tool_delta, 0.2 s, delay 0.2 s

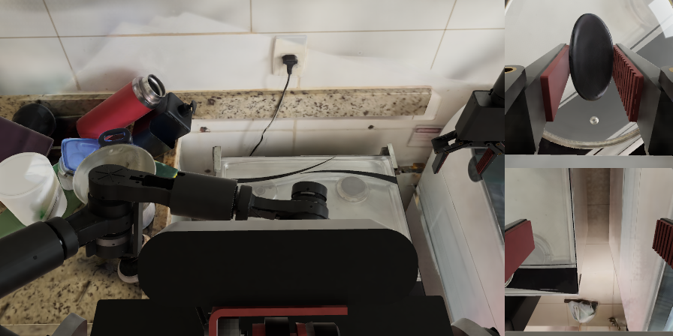R 432 780 612, -3 100 3, 100 3 -1, 86. L 138 946 490, 15 97 18, 74 1 -67, 33. Camera 941, -1 78 63, 100 2 0

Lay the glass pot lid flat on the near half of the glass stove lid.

L499499510501500498467
